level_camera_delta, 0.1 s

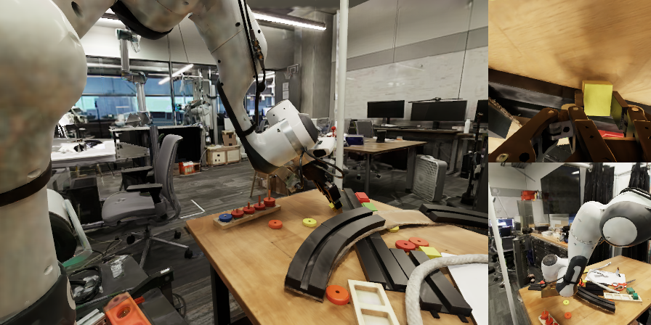R 268 279 691, 52 85 5, -11 1 99, 27. Camera 305, -1 21 98, 100 3 0

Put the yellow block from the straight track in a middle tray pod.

R498500497500500500473
